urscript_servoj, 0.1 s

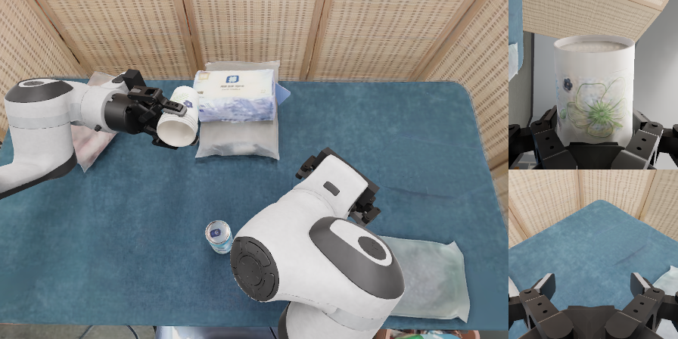R joints -7 -27 28 -154 -55 141 57, 461 -191 294, 56 -52 -65, -66 -75 3, 85. L joints 37 36 -28 -104 -67 74 -13, 543 111 319, -25 -95 18, 24 12 96, 70. Camera 245 -20 862, 37 0 -93, 5 -100 1
servoj([-0.1208, -0.4724, 0.4811, -2.6818, -0.9587, 2.4579, 0.9901]) # right
rq_move(1) # right
servoj([0.6376, 0.6253, -0.4911, -1.8184, -1.1625, 1.2991, -0.2316]) # left
rq_move(46) # left

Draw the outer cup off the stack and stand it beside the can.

servoj([-0.0835, -0.6283, 0.5494, -2.8107, -1.0663, 2.5132, 1.0999]) # right
rq_move(0) # right
servoj([0.6016, 0.7003, -0.4870, -1.7099, -1.0979, 1.2181, -0.3892]) # left
